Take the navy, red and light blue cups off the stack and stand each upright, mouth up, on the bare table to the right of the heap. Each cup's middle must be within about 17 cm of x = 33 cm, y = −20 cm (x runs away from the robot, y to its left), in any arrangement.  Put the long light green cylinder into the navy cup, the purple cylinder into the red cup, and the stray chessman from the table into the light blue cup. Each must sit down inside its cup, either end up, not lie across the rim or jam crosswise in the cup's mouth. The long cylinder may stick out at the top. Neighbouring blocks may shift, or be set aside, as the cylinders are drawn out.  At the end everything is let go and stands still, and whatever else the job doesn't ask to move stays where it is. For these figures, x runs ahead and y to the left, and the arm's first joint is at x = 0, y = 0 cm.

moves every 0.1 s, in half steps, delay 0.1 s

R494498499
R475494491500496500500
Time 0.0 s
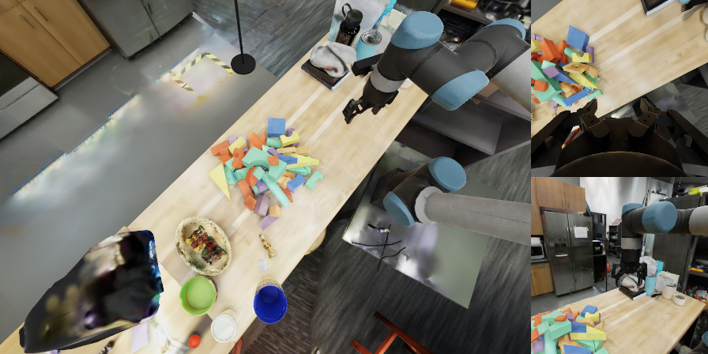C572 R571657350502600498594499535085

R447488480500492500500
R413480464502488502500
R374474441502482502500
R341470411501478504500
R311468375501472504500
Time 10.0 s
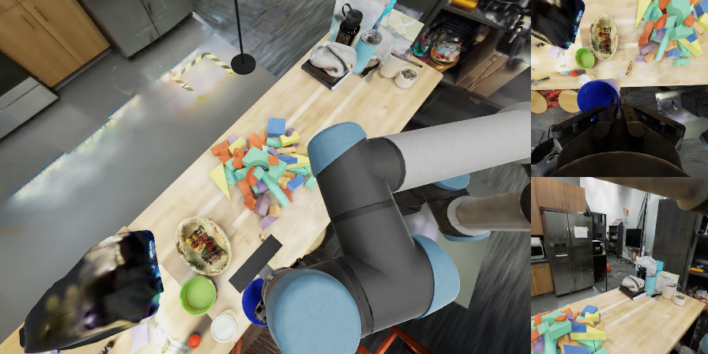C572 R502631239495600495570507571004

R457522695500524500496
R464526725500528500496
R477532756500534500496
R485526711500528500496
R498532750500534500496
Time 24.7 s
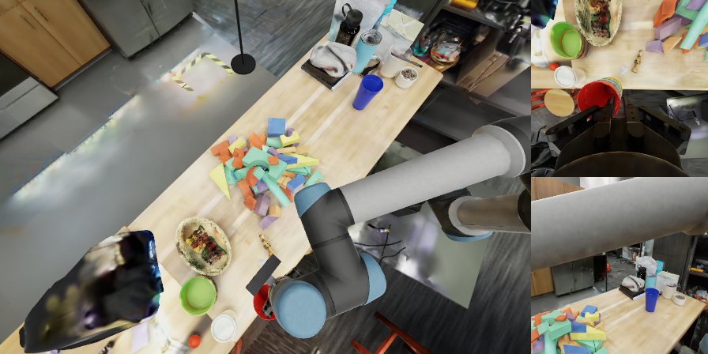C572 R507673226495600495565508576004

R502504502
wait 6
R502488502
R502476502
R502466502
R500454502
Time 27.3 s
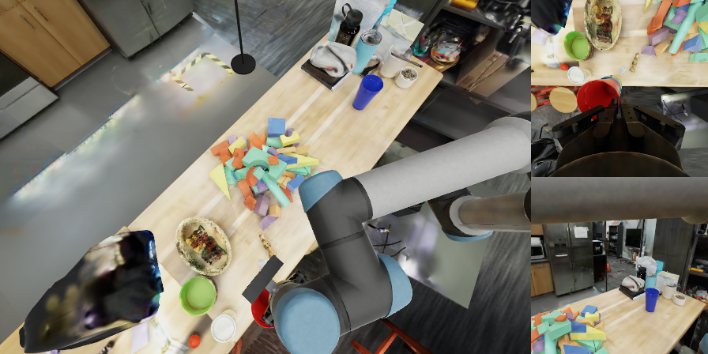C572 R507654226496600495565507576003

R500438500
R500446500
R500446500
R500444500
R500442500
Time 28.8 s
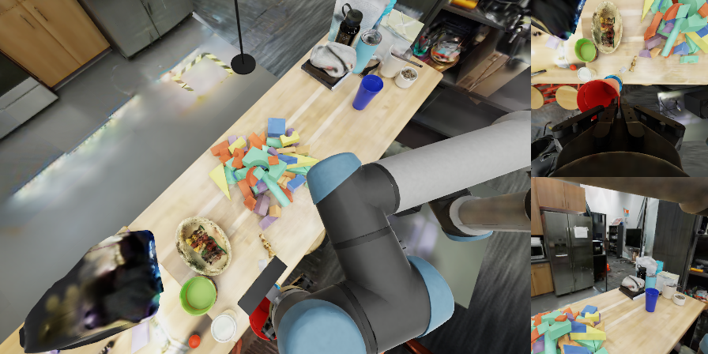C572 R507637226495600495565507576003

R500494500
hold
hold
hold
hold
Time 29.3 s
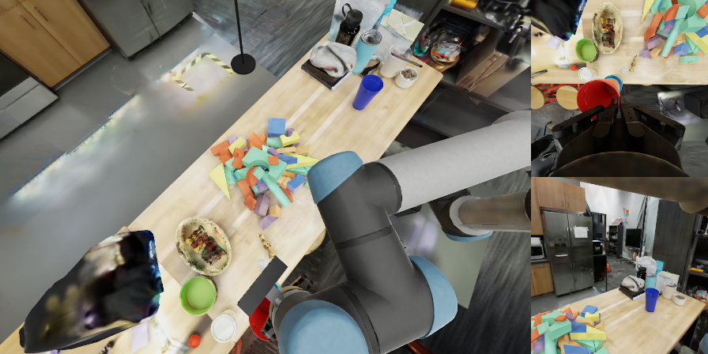C572 R507636226495600495565507576003

hold
R498500510
R490502533500504500497
R481504572500510500497
R471508619500516500497
R465510671500522500497
R465514721500526498497
R471518767500532498497
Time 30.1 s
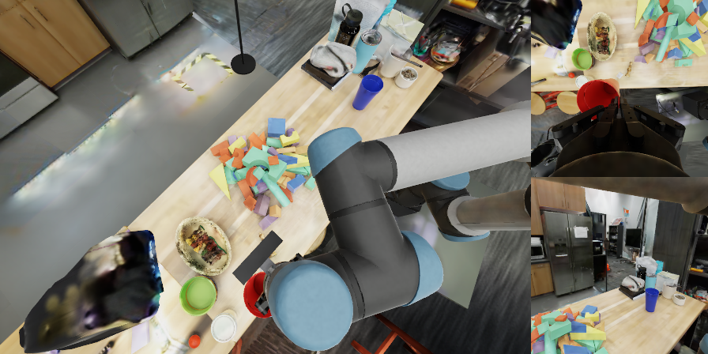C572 R503636239494600495569507572003

R481516718500526498497
R495520745500530500497
R514524773500534500497
R517522721500528500497
R537528757500534500497
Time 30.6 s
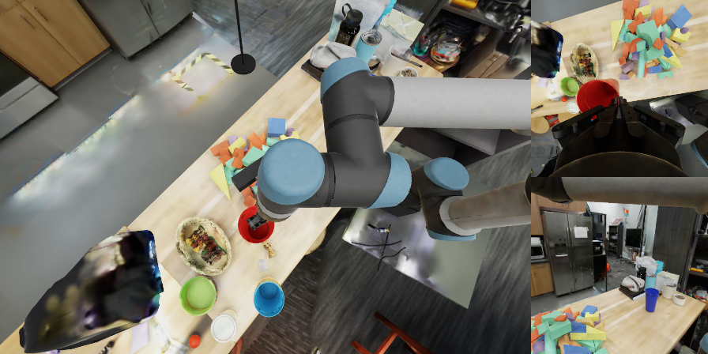C572 R501639280494600496581507558003

R565534782498538500497
R559528728498532500497
R588536756498536500497
R572528686500528500497
R604536716500534500497
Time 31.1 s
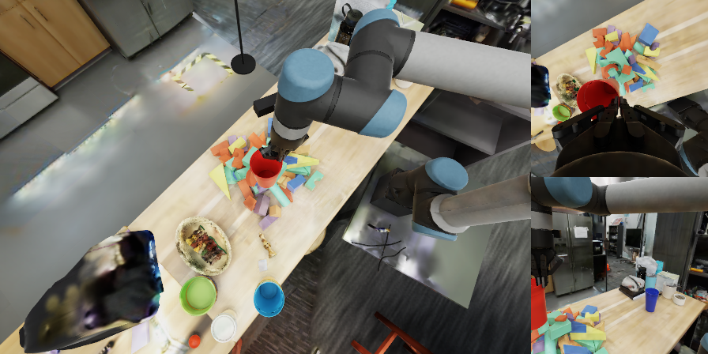C572 R509643317494600497590507543003

R639546736500540500497
R620540692500534500497
R652548706500538500497
R681556705500542500497
R650548659500534500497
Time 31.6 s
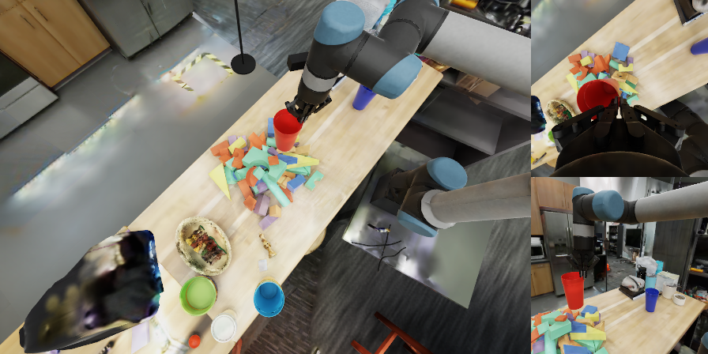C572 R528648349493600499596507526003

R677556660500540500497
R697564649498542500497
R661552612498534500497
R680560607498538500497
R691566593500540500497
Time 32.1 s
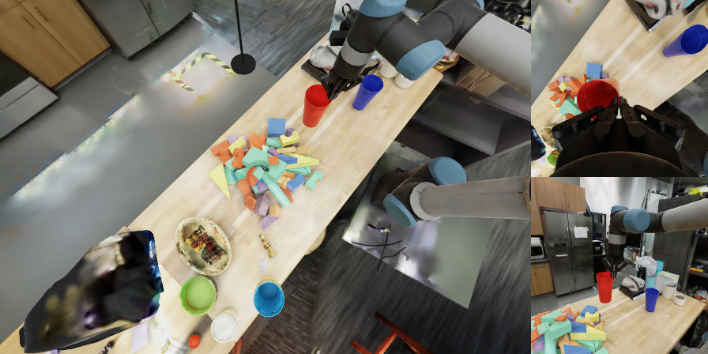C572 R555656372493600500600507506003

R707574584500542500497
R711578570500544500497
R704578553500542500497
R685576535500540502497
R661570521500534502497
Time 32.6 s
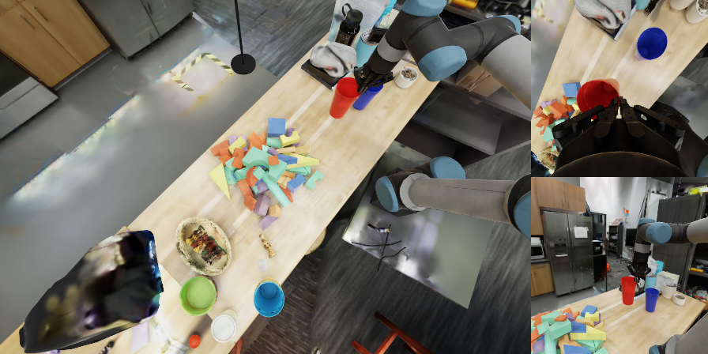C572 R585667383493600501598507484003

R634560510500530502497
R605550505500524500497
R573538501500518500497
R547526498500510500497
R527516499
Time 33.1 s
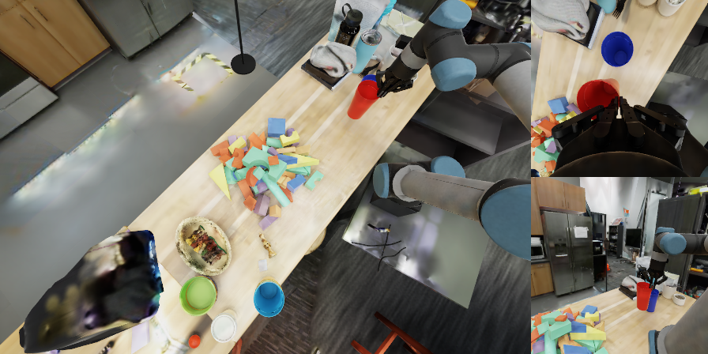C572 R602674385493600503595508471003

R513510498
R506508499
R502506498
R500506498
R500504498
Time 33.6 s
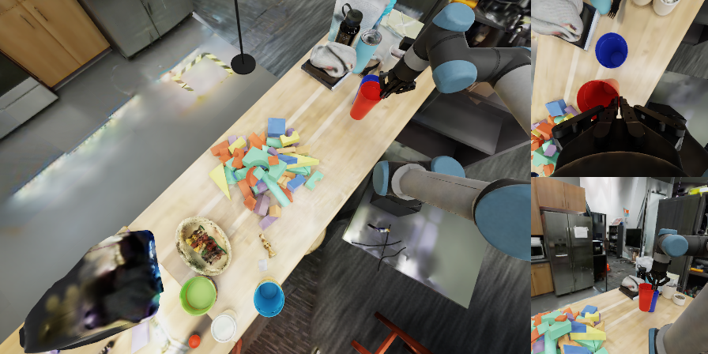C572 R604675385493600503595508470003

hold
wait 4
R500512500
R500524500
R500536500
R500544500
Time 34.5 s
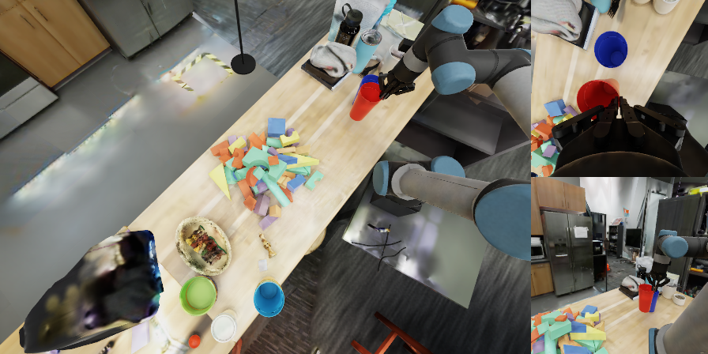C572 R604676384493600503595508470003

R500548500
R500546500
R500546500
R500548500
R500548500
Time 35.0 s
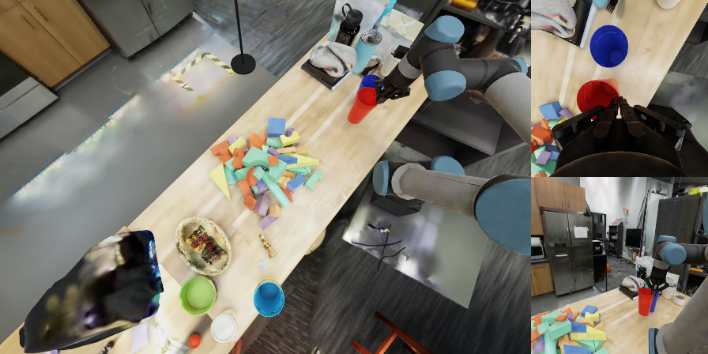C572 R604683384493600503595508470003

R500548500
R500546500
R500544500
R500538500
R500532500
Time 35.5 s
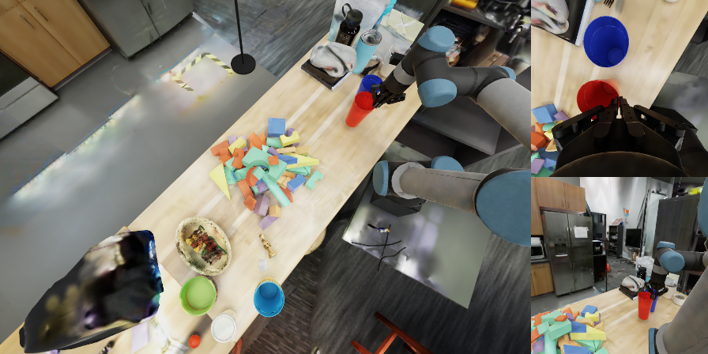C572 R604690384493600503595508470003

R500530500
R500522500498500500517
R500514500498500500517
R500508500498500500517
R500504500500500500517
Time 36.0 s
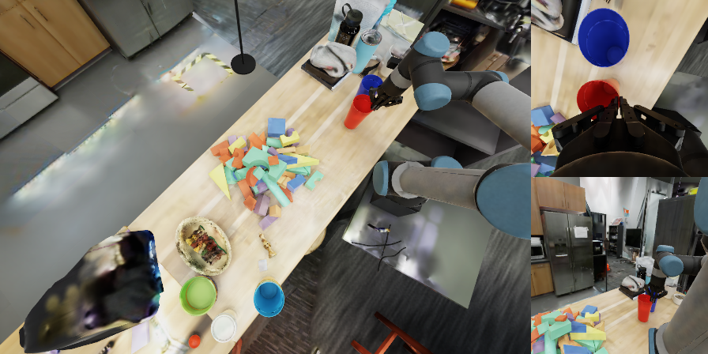C572 R604693384493600502595507470016

R500504500500500500505
hold
hold
hold
hold
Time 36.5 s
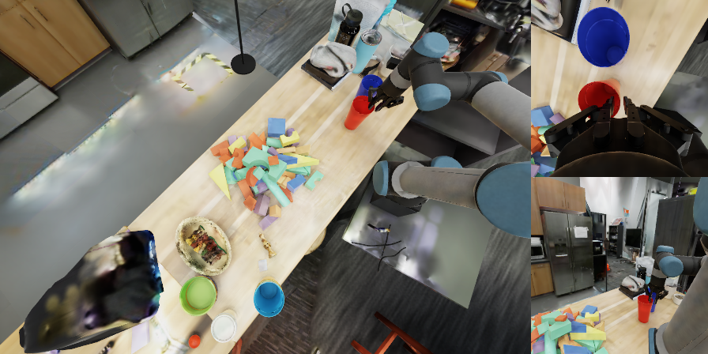C572 R604694384493600502595507470020

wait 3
R500486500500500500510
R500474500500500500510
R500464500500500500510
R500454500500500500509
R500450502
R500458502
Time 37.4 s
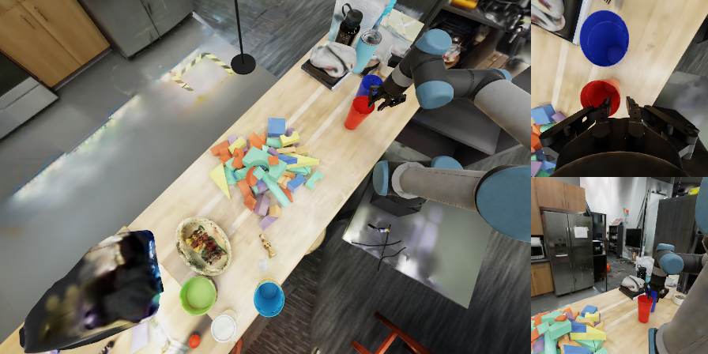C572 R604691384493600502595507470030

R500470502
R500480502
R500488502
R500490502
R500492502
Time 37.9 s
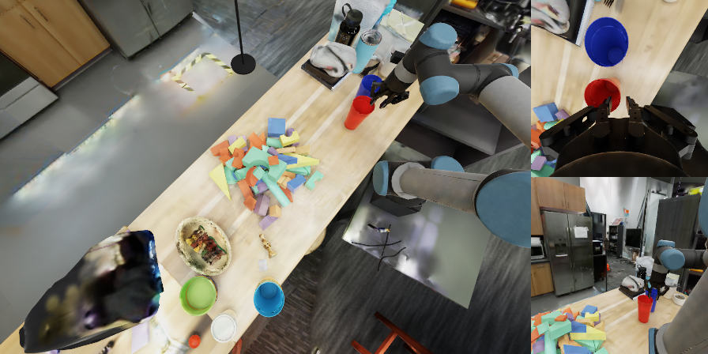C572 R604687384493600502595507470030

R500494502
R500496502
hold
hold
hold
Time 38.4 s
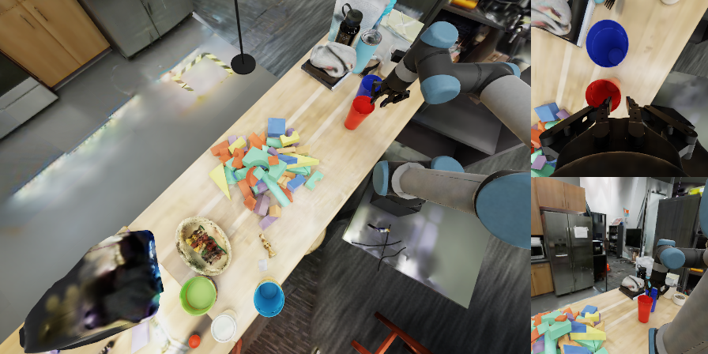C572 R604686384493600502595507470030

hold
R496500499
R484496499500496500500
R464492500500492500500
R440484497500486500500
R412478494500480500500
R382472489500474500500
R354468478500468500500
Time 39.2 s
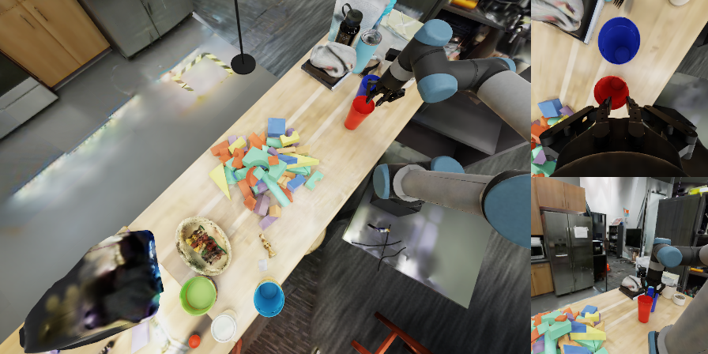C572 R596684384493600502597508476030

R326464463498462500500
R301462442498458498500
R279460418498454498500
R262462390500450498500
R314472406500460498500
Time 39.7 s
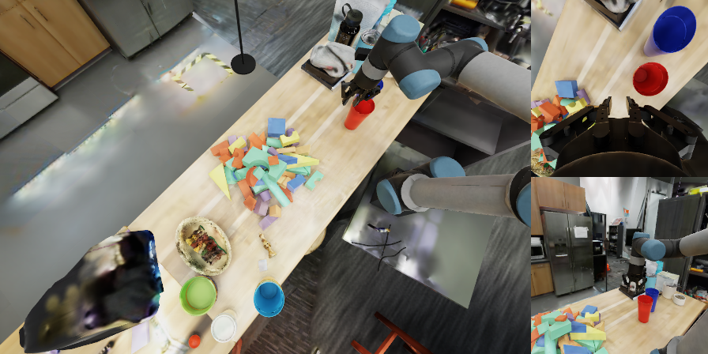C572 R567678377493600500600507497030

R306474380500458500500
R300476348500456500500
R342482372500464500500
R326482335500460500500
R319484295500456498500
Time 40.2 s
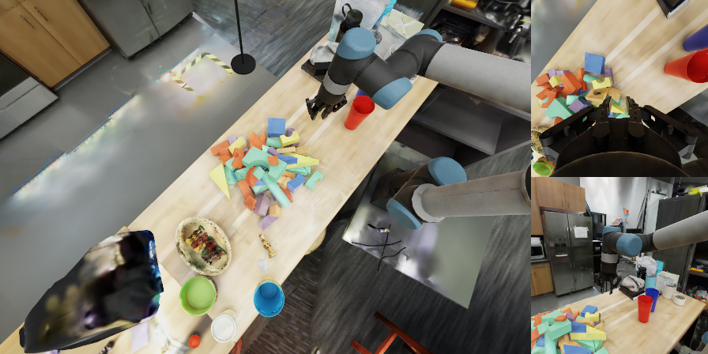C572 R538674358493600499598508518030

R358488328500466498500
R351490286500460498500
R356492247500458498500
R389494291500466500500
R392496251500462500500
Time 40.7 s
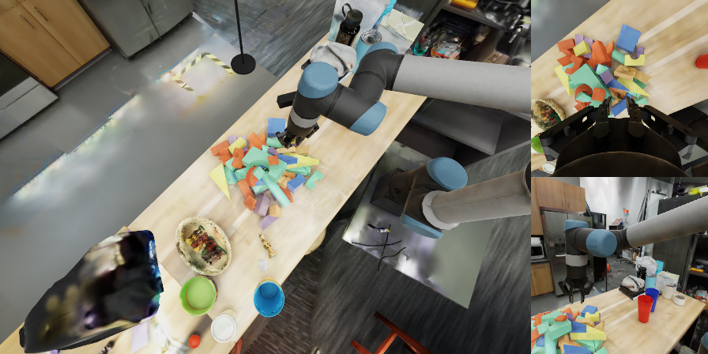C572 R515672326493600498592507538030

R426500314500472500500
R429502272500466500500
R438504233500462498500
R454504278500470498500
R466506246500466498500
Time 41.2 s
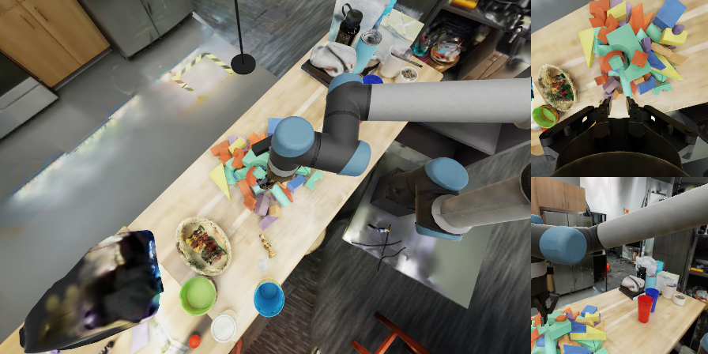C572 R503671292494600496584507554030

R483508231500466500500
R494508286500472500500
R507510270500472500500
R519512270500472500500
R529514268500472500500
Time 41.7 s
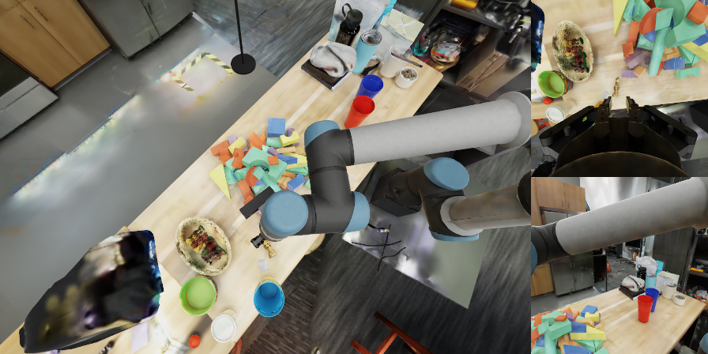C572 R501671257494600495574508566030

R537514281500474498500
R537514316500478498500
R533512364500484498500
R522510412500490500500
R513508450500494500500
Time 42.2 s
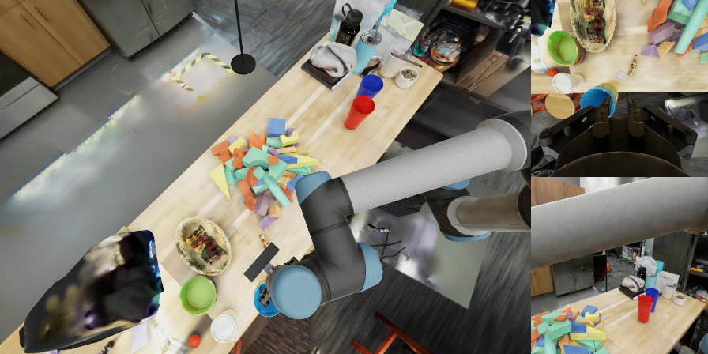C572 R506673229495600494566508575030

R507506475
R502504488
R501504496
R500504498
R500504500
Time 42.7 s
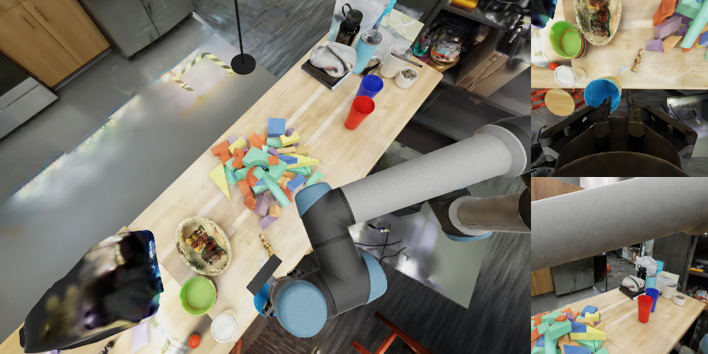C572 R507673225495600494565508575030

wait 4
R499514504
R499526506
R499534506
R499540506500500500487
R499544504500500500487
R501536504500500498487
R501526504
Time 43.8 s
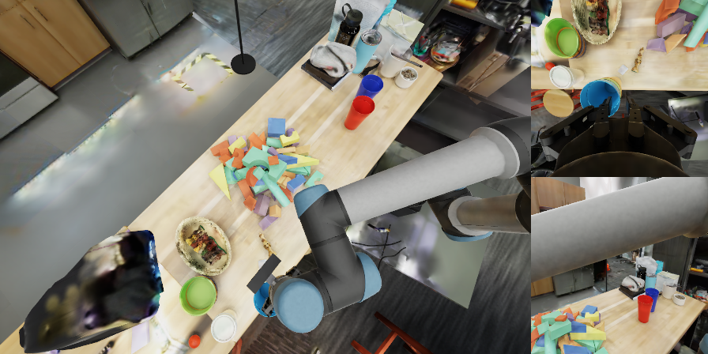C572 R507678226495600494565508575024

R501516504500500498482
R499508504500500500483
R500504502500500500483
hold
hold
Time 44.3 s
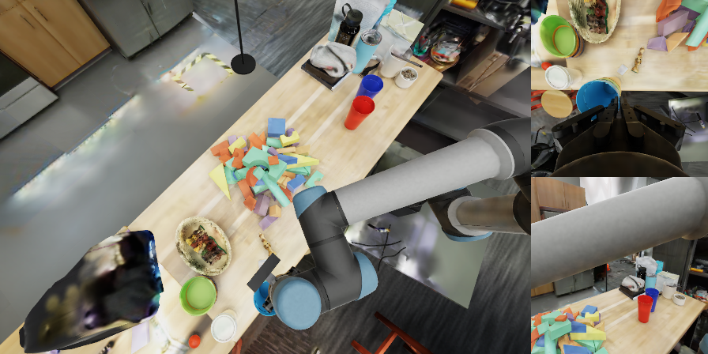C572 R507680226495600494565508576004

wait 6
R500488500
R500476500
R500464500
R500454500
R498446500
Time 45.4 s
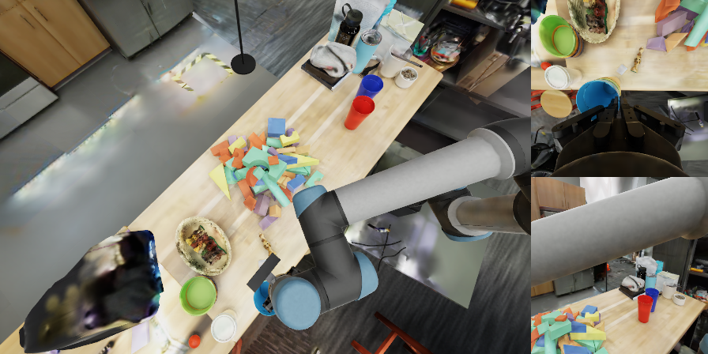C572 R507679226496600495565507576004

R498440500
R498438500
R498440500
R498440498
R498440498
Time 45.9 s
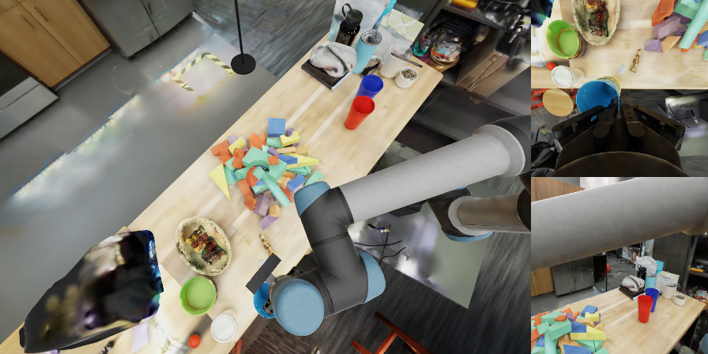C572 R507672226496600495565507575003

R496438497
R498438498
R498436498
R498436498
R498436498
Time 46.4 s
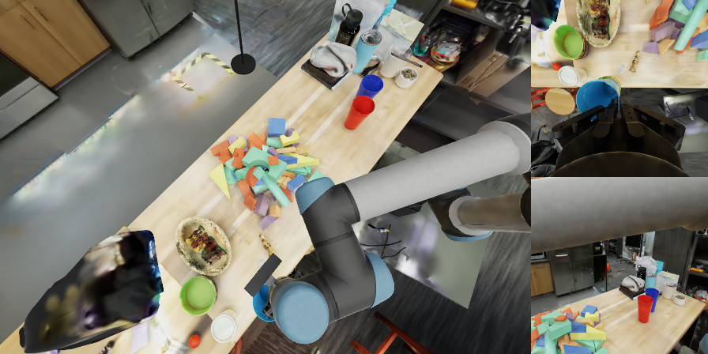C572 R507665226496600495565506575003

R498438498
R498440498
R498438498
R498438498
R498438498
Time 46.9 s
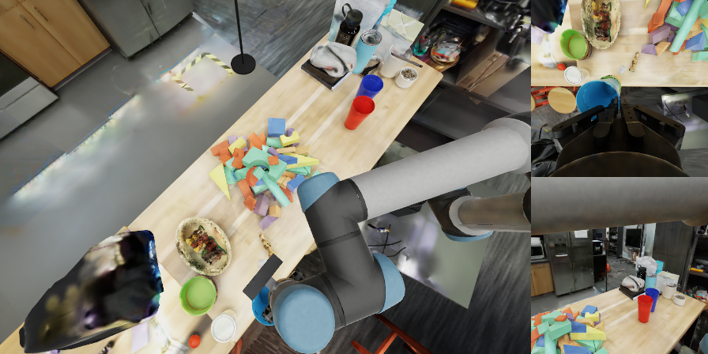C572 R507658226496600495565506575003

R500436498
R500436498
R500436498
R500438498
R500452498
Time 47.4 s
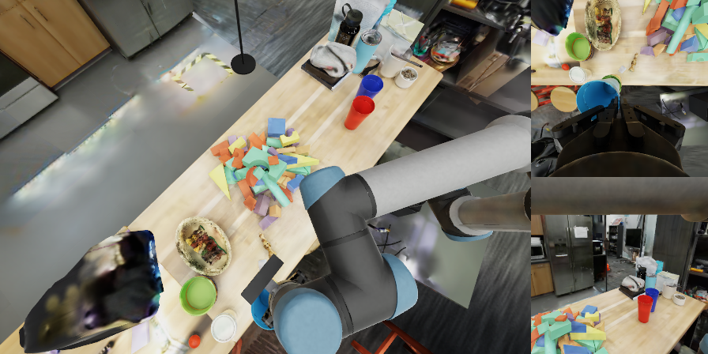C572 R507650226496600495565506575003

R500464498
R500474498
R500480498
R500482498
R500486498
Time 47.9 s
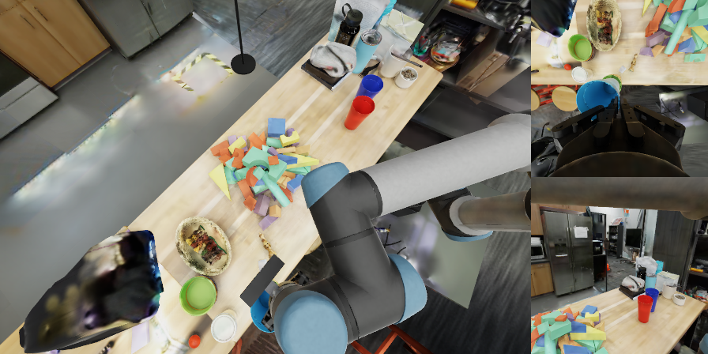C572 R507647226496600495565507575003

R500490500
R500494500
hold
hold
hold
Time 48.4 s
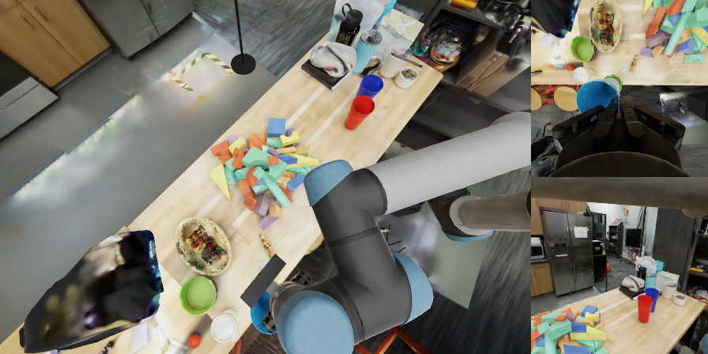C572 R507645226495600494565508575003

R500504500
R500504500
R500504500
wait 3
R499502508
R494500535500504500497
R488498579500508500497
R482492633500516500497
R483488688500522500497
R490486740500528500497
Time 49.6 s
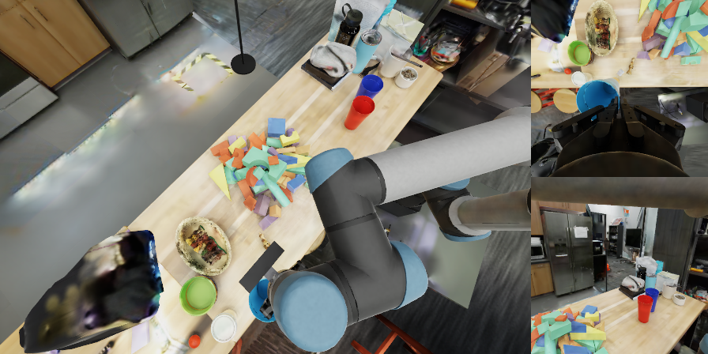C572 R505645237495600495568507573003

R504486783500534500497
R510490729500526500497
R530492753500530500497
R553496772500534500497
R548498718500528500497
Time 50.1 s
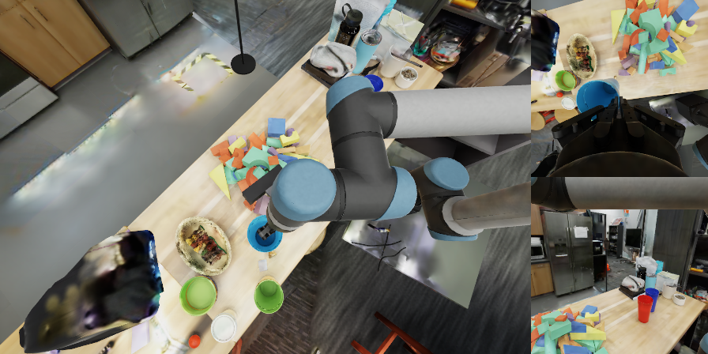C572 R506644274495600496578507562003

R576502745500534500497
R606508761500538500497
R591508709500532500497
R622516725500536500497
R651524726500540500497
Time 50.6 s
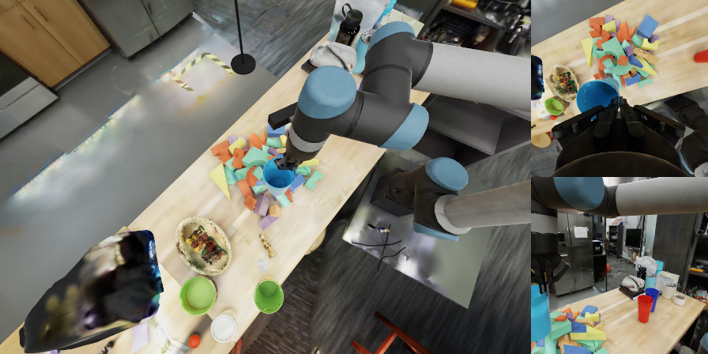C572 R517644308494600497587507549003

R625520677500532500497
R652530682500536502497
R674538673500540502497
R699550672500546502497
R662542630500536500497
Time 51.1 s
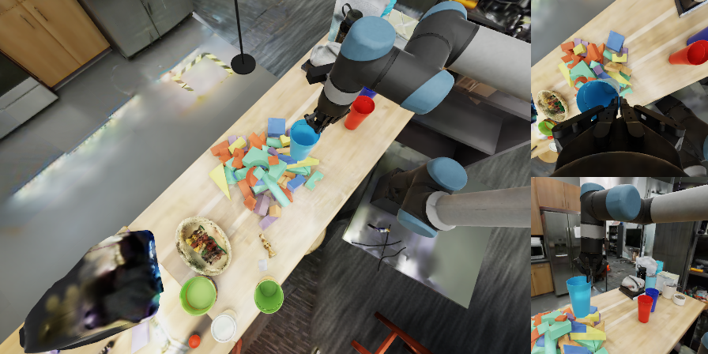C572 R541649340493600498595507529004

R671548614500538500497
R672554596500538500497
R680562585500540500497
R680568571500540502497
R667568556500540502497
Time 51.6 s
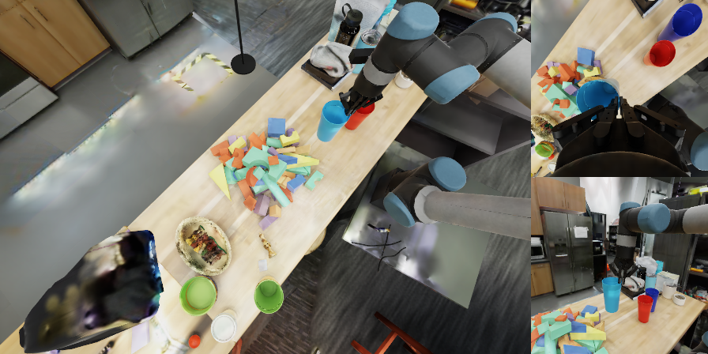C572 R568657356493600499599507509004

R647566541500536502497
R623560526500530500497
R596550517500524500497
R569536510500518500497
R544524506500512500497
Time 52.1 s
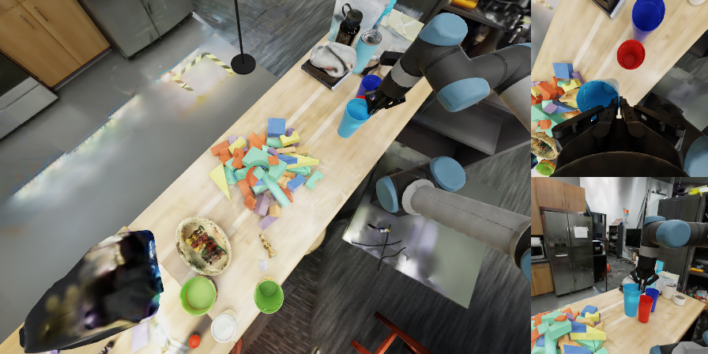C572 R586665361493600500600507494004

R526514503500508500497
R514508502
R506504501
hold
hold
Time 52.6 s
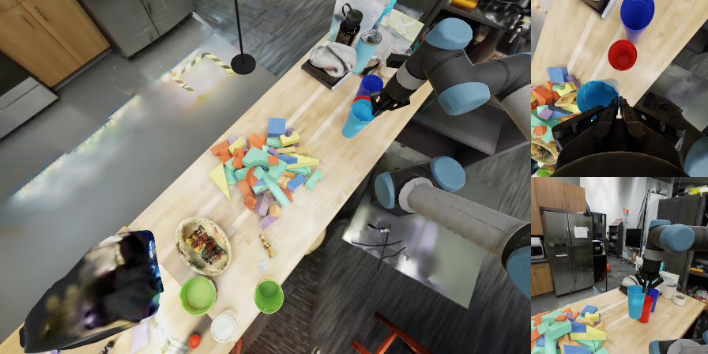C572 R591668362493600500599507490004

hold
R502512500
R500524500
R500534500
R500542500
R500546500
R500548500
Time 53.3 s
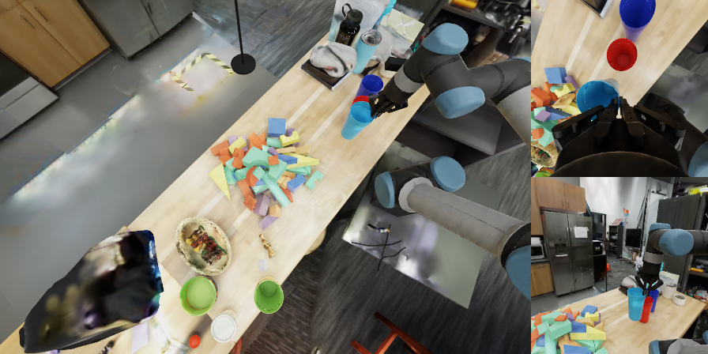C572 R591672362493600501599507490004

R500550500
R500550500
R500542500
R500542500
R500542500
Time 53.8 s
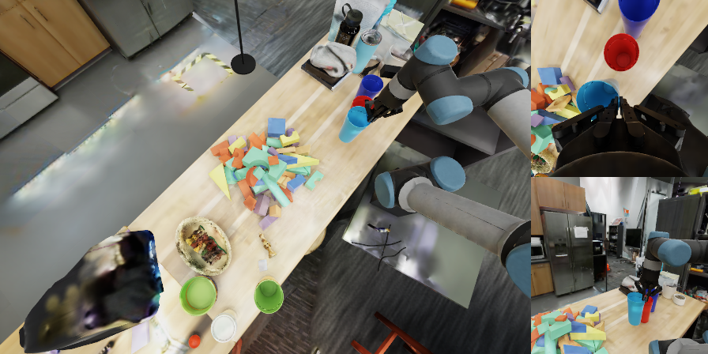C572 R591679362493600501599507489004

R500546500
R500548500
R498550500
R498548500
R498548500
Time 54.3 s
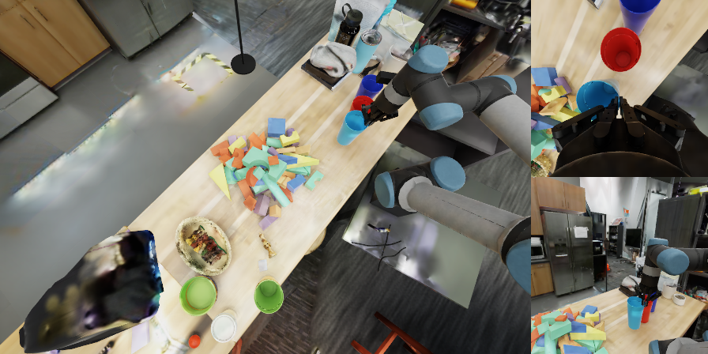C572 R591686362493600501599507489004

R498544500
R500542500
R500532498
R500528498
R498524498
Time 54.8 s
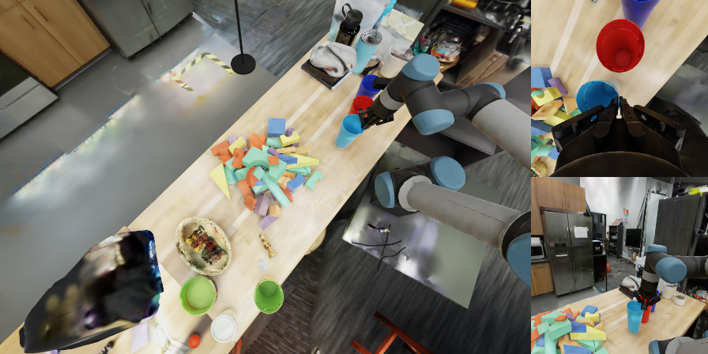C572 R591692362493600501599507489004

R498518500500498500517
R498512500500498500517
R498508500500498500517
R498504500500498500517
hold
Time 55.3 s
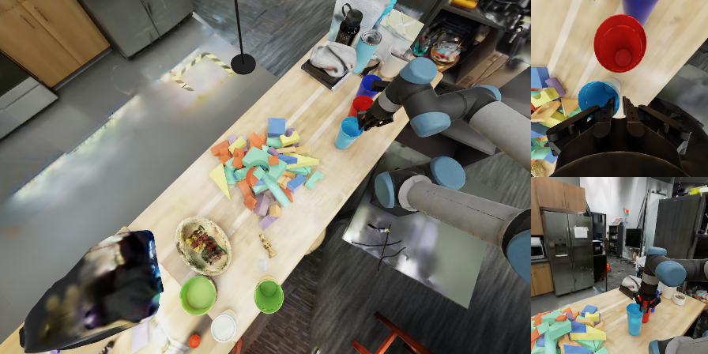C572 R591694362493600501599507490021

hold
hold
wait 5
R502488500500502500525
R502476500500502500525
R502464500500502500525
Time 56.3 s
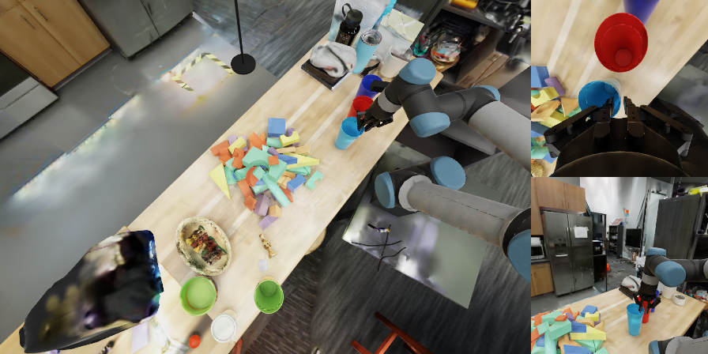C572 R591694362493600500599507490021

R500454500500500500524
R500450502500500500510
R500460502
R500470502
R500480502
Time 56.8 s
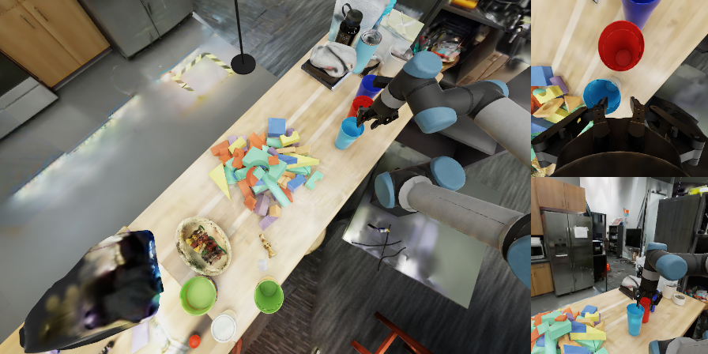C572 R591688362493600500599507490045

R500488502
R500492502
R500494502
R500494502
R500496502
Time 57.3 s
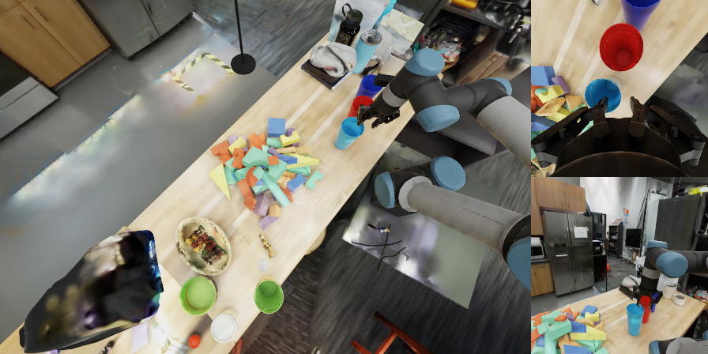C572 R591687362493600500599507490045

hold
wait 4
R498500502
R486496512496496501500
R467490525489490502500
R444488541483482505500
